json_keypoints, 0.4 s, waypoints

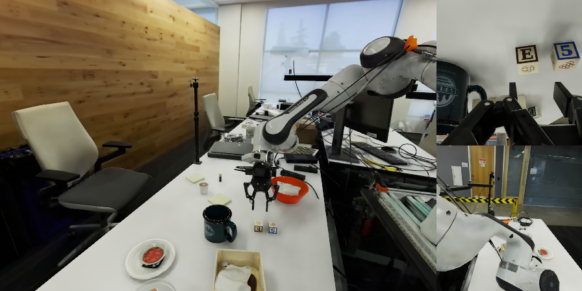R 488 -135 78, -4 64 -77, -100 -2 4, 46. Camera 474 556 564, 24 -91 -33, -97 -25 1
{"arm": {"points": [492.9, -211.2, 169.8, 520.8, -134.1, 76.2, 454.4, -135.4, 78.9]}}

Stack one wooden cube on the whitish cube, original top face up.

{"arm": {"points": [507.3, -233.8, 138.5, 525.1, -144.1, 53.9, 459.1, -156.2, 53.8]}}
